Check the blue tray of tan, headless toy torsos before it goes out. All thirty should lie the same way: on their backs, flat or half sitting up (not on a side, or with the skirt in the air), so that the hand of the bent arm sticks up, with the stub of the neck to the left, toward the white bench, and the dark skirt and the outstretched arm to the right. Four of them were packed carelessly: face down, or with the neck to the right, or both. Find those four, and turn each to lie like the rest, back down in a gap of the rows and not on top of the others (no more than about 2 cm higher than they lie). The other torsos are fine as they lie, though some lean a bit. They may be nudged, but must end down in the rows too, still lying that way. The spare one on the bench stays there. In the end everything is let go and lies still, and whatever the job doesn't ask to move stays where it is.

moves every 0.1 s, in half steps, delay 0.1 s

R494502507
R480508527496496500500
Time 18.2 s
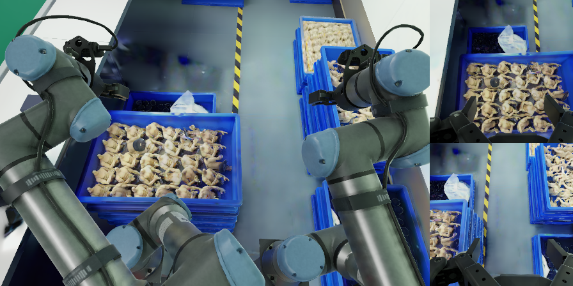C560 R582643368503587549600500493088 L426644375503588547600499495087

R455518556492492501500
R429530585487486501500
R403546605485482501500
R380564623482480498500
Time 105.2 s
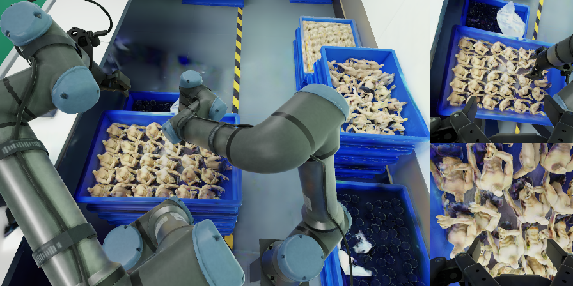C560 R473738394486598483484481403087 L429642372508595529598487513087

R629526440495476508500
R604520446495480508500
R578514458497484508500
R548510473498490505500
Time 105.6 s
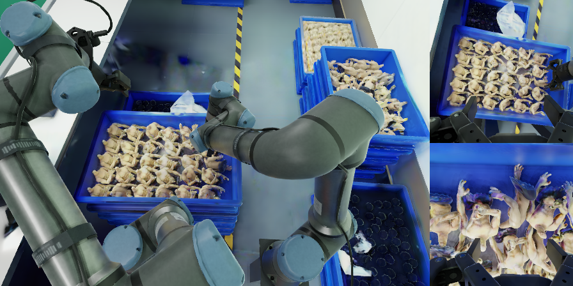C560 R496743383484596477501476403087 L429642372508595529598487513087

R519502488
R505500496
hold
hold
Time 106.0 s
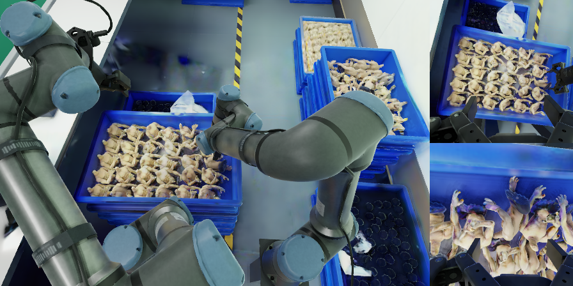C560 R500744381483596476504476403087 L429642372508595529598487513087

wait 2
R498506501499502498460
R496514500497502497460
R493522498496502495460
R492522497496502495470
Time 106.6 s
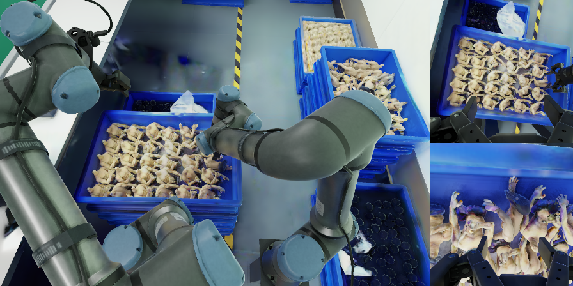C560 R500745381484595475503475403062 L429642372508595529598487513087

R492520497498502494486
R493516498498500494494
R493514498
R495514498497500497500
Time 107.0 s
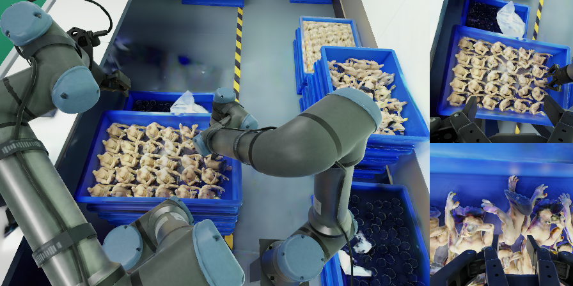C560 R499749380487596473501473404040 L429642372508595529598487513087

R497514497
R497512497
R497510497
R499510496
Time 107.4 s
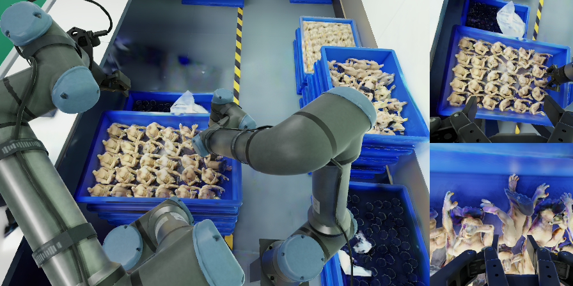C560 R498751380488595473501472404040 L429642372508595529598487513087

R499510496
R499510496
R499510496
R499508496
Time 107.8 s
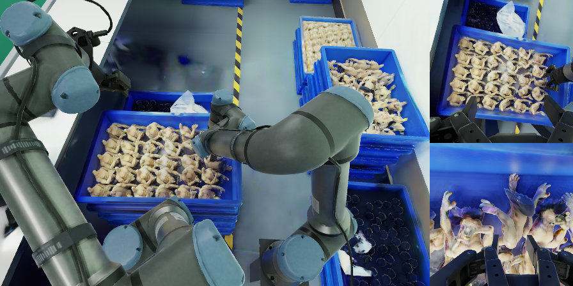C560 R498752380488595473501472404040 L429642372508595529598487513087

R499508496
R499508498
R499508498
R499508498
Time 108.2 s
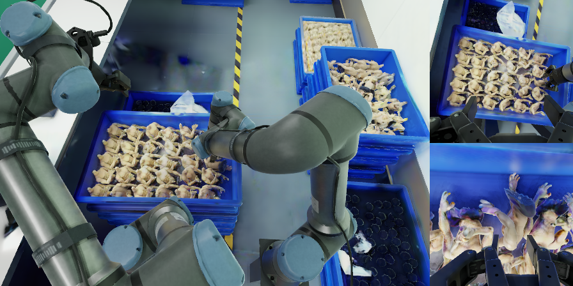C560 R498753379488595472501472404040 L429642372508595529598487513087

R499508496
R499508496
R499506496
R499506496
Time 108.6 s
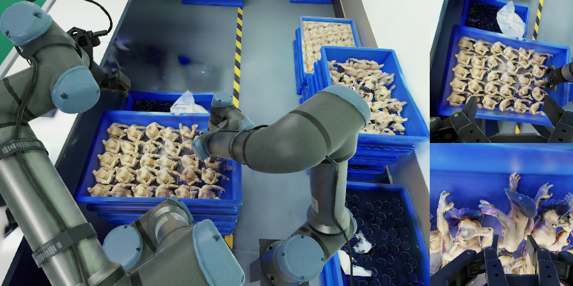C560 R498754379488595473501472404040 L429642372508595529598487513087

R499508496
R499506498500500500460
R499504498500500500460
R501502497500500500461
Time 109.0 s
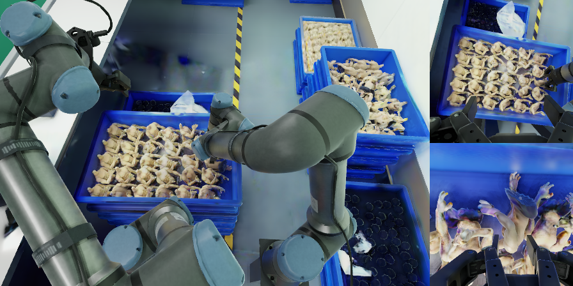C560 R498755379488595473501472404031 L429642372508595529598487513087

R499502498499500498477
R499502498499500498483
R500502500499500498484
R500502500500500500483
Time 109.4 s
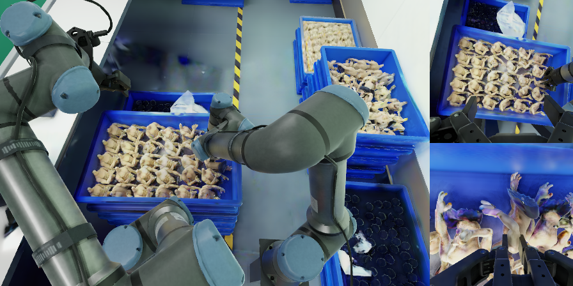C560 R498755379488595472501472404016 L429642372508595529598487513087

hold
hold
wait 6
R499484503501510508490
R495468508501518515490
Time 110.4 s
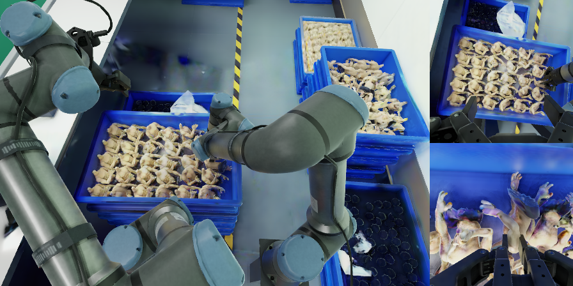C560 R498755379487595473500473404016 L429642372508595529598487513087

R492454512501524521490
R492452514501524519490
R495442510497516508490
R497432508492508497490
